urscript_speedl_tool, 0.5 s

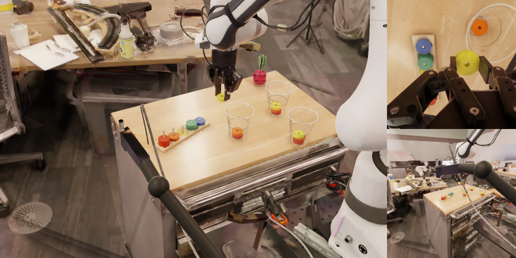R 93 759 1210, -1 100 -1, 70 0 -72, 36. Camera 913, 0 59 80, 100 0 0

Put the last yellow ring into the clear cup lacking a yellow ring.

speedl(in_tool([0.041, 0.058, 0.003, -0.06, 0.02, -0.03]), a=5)
rq_move(179)
